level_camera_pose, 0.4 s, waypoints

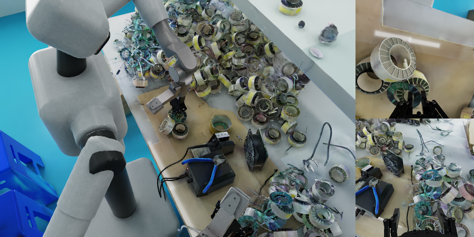R 155 761 254, 56 58 59, 72 0 -69, 70. L -8 968 759, -13 98 12, -64 -17 75, 15. Camera 1018, 0 80 60, 100 0 0
R539690313556558559572500431070 L498742440487598512436483575015

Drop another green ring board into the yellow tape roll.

L505737438491599509436487576009
